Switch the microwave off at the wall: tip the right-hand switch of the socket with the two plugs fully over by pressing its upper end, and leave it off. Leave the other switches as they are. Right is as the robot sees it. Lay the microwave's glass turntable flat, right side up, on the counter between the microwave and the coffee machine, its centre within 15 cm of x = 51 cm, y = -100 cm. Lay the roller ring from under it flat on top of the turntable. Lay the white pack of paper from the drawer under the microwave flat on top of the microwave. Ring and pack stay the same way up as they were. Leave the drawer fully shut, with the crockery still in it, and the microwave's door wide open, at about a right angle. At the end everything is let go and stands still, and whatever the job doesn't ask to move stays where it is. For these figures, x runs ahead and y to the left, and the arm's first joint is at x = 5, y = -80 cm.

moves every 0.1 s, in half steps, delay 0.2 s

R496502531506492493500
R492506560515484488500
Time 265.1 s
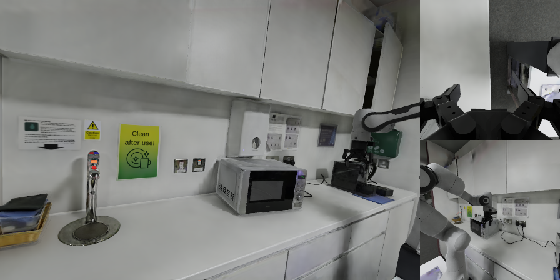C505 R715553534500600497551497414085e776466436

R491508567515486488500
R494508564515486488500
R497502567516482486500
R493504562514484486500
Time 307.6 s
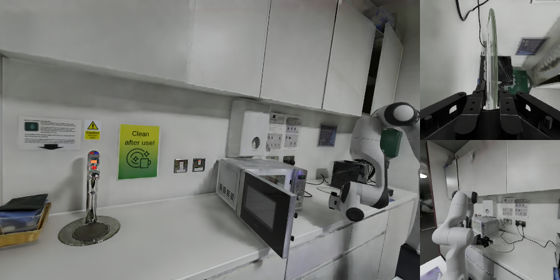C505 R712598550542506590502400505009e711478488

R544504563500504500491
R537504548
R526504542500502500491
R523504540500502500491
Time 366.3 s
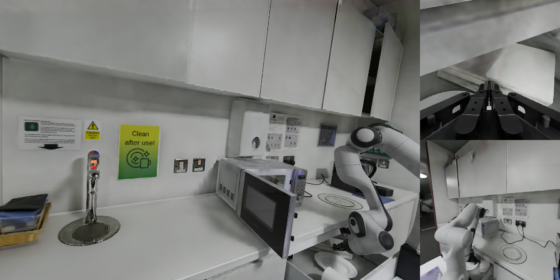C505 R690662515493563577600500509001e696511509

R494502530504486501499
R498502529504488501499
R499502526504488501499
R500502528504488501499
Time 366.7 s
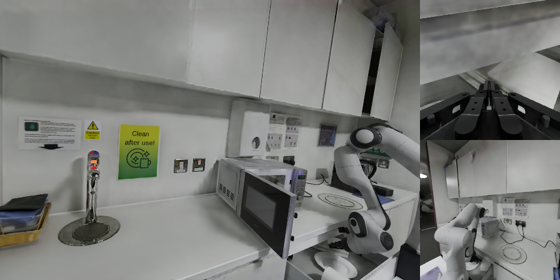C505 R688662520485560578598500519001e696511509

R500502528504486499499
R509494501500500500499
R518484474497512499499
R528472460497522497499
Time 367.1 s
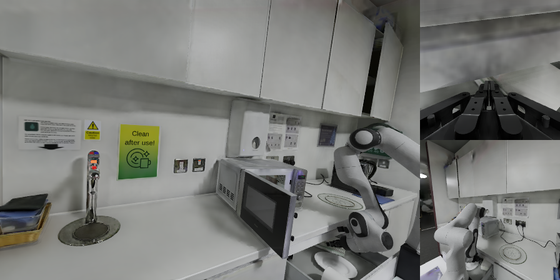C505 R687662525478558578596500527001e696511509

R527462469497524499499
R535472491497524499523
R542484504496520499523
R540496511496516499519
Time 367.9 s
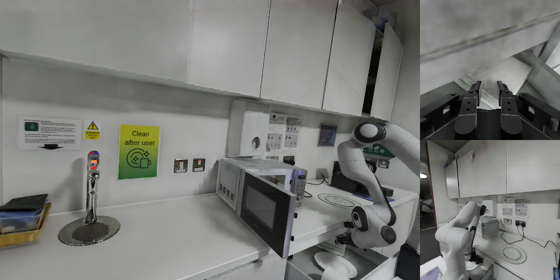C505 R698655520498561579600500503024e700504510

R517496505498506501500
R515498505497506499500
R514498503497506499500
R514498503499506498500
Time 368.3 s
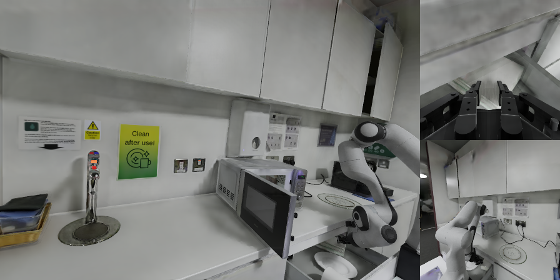C505 R701654520501561579600500498024e701503510

R511498502
R504500501
hold
hold
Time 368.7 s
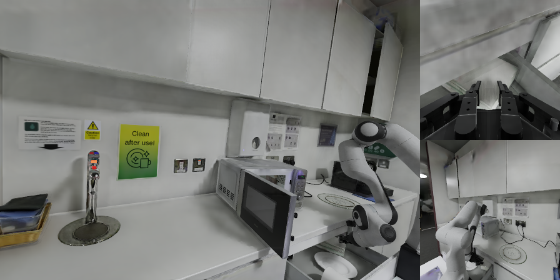C505 R704654521504561579600499495024e702503511

hold
R519502523501500502500
R534504541503500501500
R541504547504500501500
R527504533
R509504514
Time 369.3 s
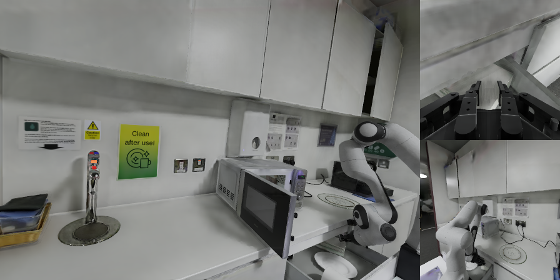C505 R708654526505560580600500494024e703503512

R500510511502494499500
R495516515504492501500
R494518517506492500500e495530517
R497518514504492501500e500526517
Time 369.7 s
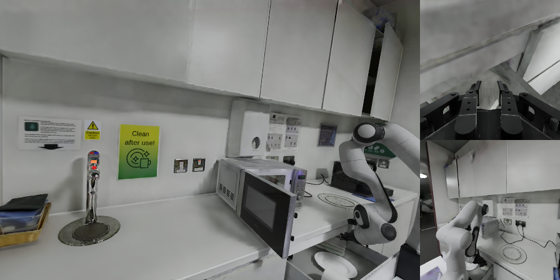C505 R710654529504559581600500496024e704503514

R497512510
R498510507
R497512503
R499516498
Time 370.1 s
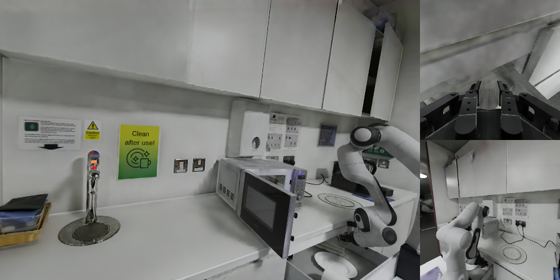C505 R710657532499556583600500501024e703508516

R500518500
R500512500e502514512
R500508500e504510511
R501506502
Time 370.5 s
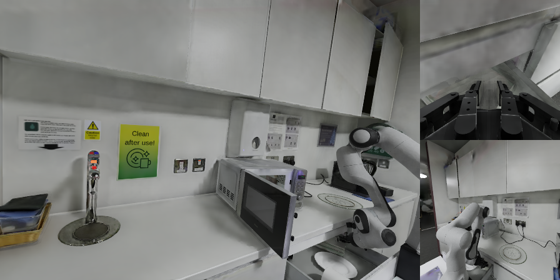C505 R709659532499556583600500501024e703510517

R501506502
R500506500
R500506500
R500506500
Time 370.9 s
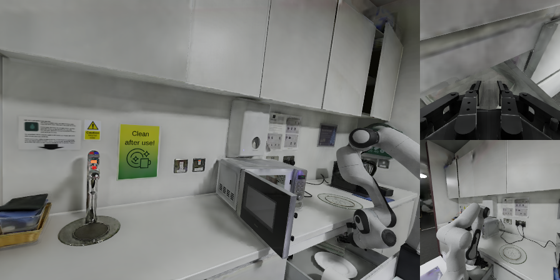C505 R709659532499556583600500501024e704510518

R500506500
R500506500
R500506500
R500506500
R500506500
R500506500
R505506492496504499500
R511506483493510498500
R520506467489518500500
R526506454485522499500
R531508446483526500500
R531508446482528502500e528496524
R532508448484526502500e529502528
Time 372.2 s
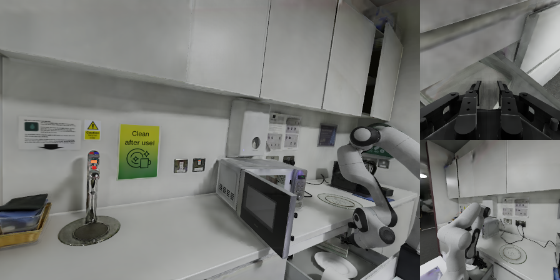C505 R713659526509561579599500488024e706509519

R534508447484522502500
R523508464490514502500
R517506466492512501500
R517506466490514502500
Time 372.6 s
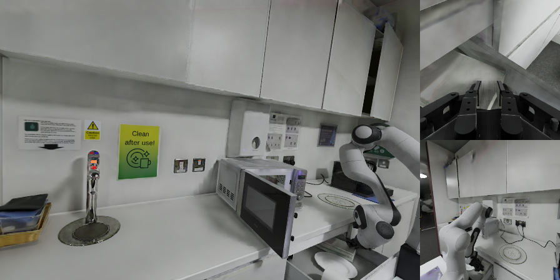C505 R718659518520568570596501472024e711507523

R519506463490512502500e523508521
R514506476492508501500e524510525
R514506480494508500500
R511506483494506502500
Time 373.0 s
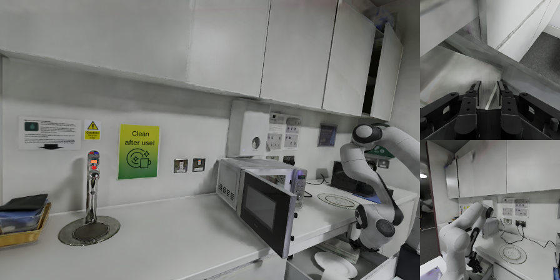C505 R721659513525572565593501464024e713507524

R513506478494506502500
R513506476494508500500
R511506479494508500500e523512521
R510506481494508500500e526514525
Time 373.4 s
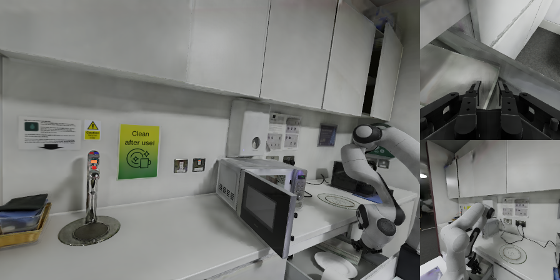C505 R723659510526573562592501460024e716508527

R508506486494504500500
R505506492
R504506492
R504506492
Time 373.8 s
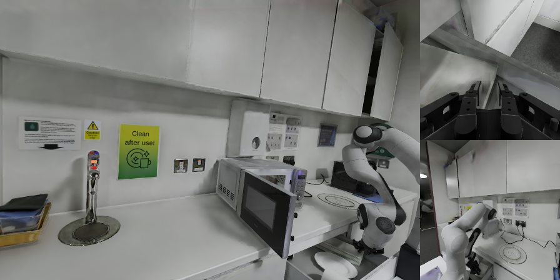C505 R724659508529575560590500456024e719509529

R504506492
R504506492
R504506492
R502506495
R502506495
R502506495
R502506495
R502506495
R502506495
R502506495
R493488505500498500476
R486472514502496499476
R465470532509486497480
R449482546515478495489
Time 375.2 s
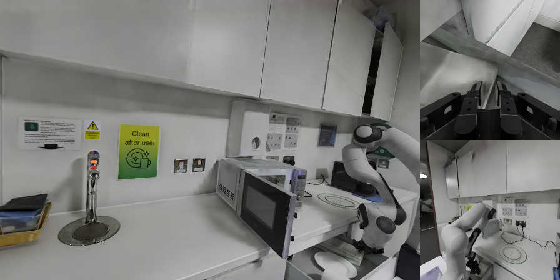C505 R724659508528575559590500457020e719508529

R458498537513482495500
R457502535513482495500
R454498544515478495500
R459498539514482497499
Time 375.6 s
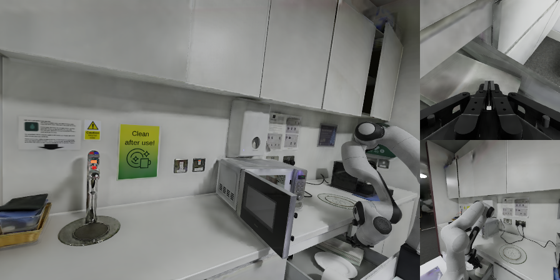C505 R715655516522569569595500469001e715505525

R474514527510486498499
R482522528510484498499
R485524523506488500499
R495518508
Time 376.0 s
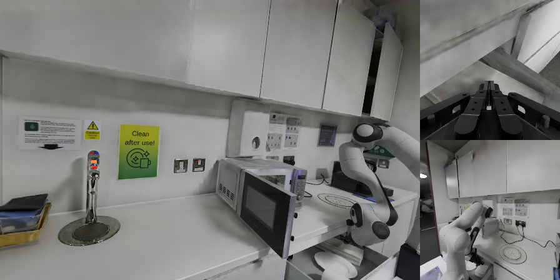C505 R708656522514562577598500482001e711507523

R498508501
R499510503
R504510494498504501499
R510508486496510501499
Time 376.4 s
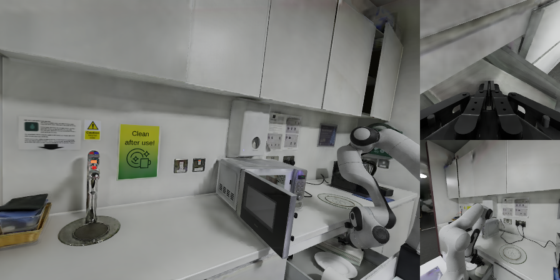C505 R707659524512561578599500485001e709511524

R519506470490518502499
R525506459485522501499
R531506450484524502499
R533506450484526504499
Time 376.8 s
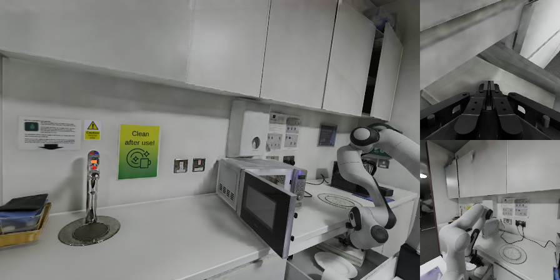C505 R709659521517564575597501477001e710511525

R533506450484526504499
R533506452484526504499
R536506453487524505499
R538506452489524504499
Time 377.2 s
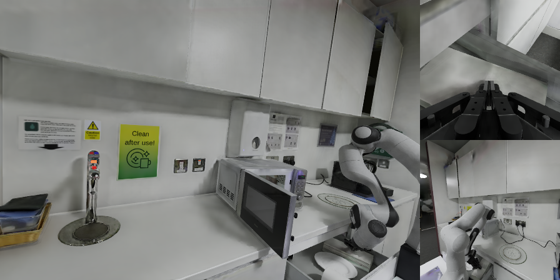C505 R714659513527570566593501462001e714510527

R526504467492514503499e525514521
R520506473494512502499e525516523
R519504476494514502499
R523504470494514502499
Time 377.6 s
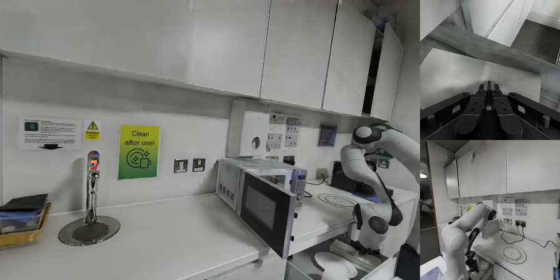C505 R720660505534575557586501448001e718511530

R518504474494510502499
R512504481496508501499
R509504484496508501499e524518519
R510504481496508499499e527522522
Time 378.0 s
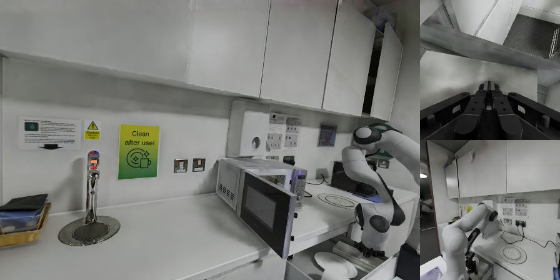C505 R723660502537577552581501442001e722512533

R512504481496508501499
R509504484496506501499
R511504483496506501499
R506504487e515516512
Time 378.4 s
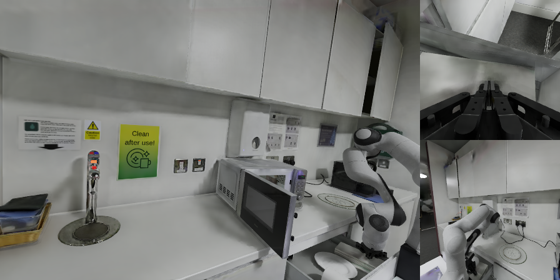C505 R725660499539578549578500438001e725515535

R504504494e515516512
R503504497
R501504497
R501504497
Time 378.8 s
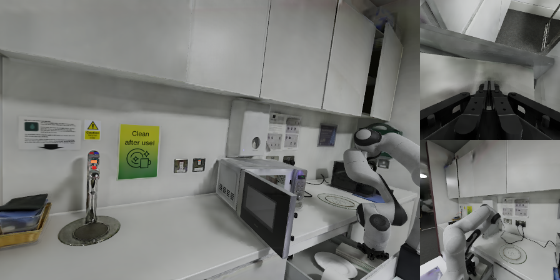C505 R726660497540579547577500436001e727516536

R501504497
R501504497
R501504497
R501504497
R501504497
R501504497
R501504497
R501504497
R491482503499498498499
R481460511499498496499
R474458511493490488540
R478472510488482479540
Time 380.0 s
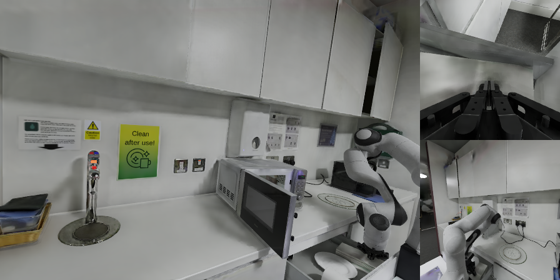C505 R725658498540579547577499437001e728515536

R484494502484480474540
R480498503485480471540
R477494502487480471540
R477494502487478471540
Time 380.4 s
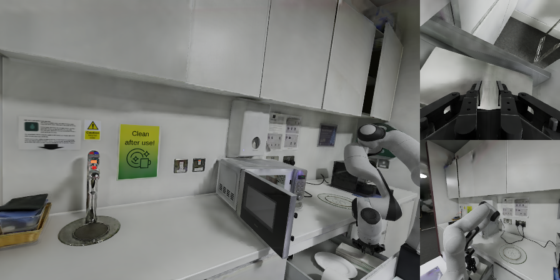C505 R721653499544577545583484446022e728510534

R479494501485478471540
R482494502485480471538
R480494503485480471529
R479494501485478471521
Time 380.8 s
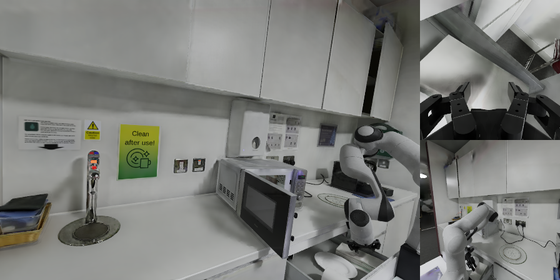C505 R717653499553572545585462463056e722512533

R479494501485478471512
R482494502486480473500
R484498504482480475500
R488500502480480473500e479508489
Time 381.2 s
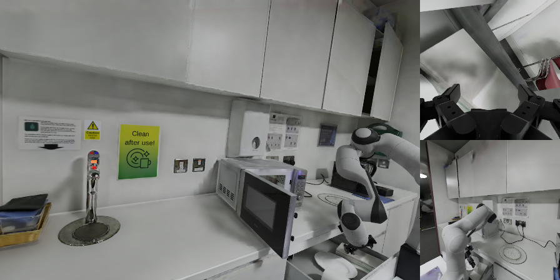C505 R713652499560565546578439484085e717516531

R494500502478482476500e484506491
R497502503478482476500
R499502503477482477500
R501506504477482477500
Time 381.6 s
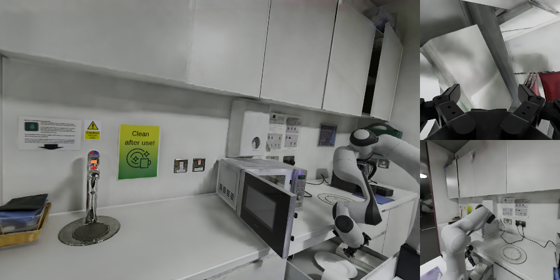C505 R711652499565561546566425506085e713518530

R499510503477484479500
R501510502480486482500
R502522506490494489500
R505530507
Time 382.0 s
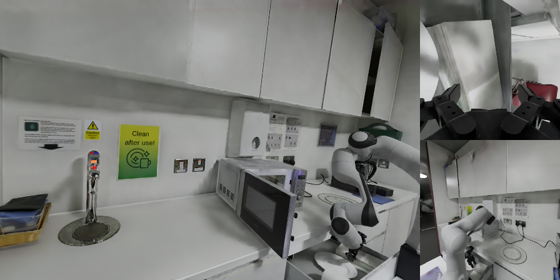C505 R712653499568559544552419527085e712522530

R515526512501498497500e488514496
R523516517503498497500e494502496
R525508521505498496500
R527508522504500494500
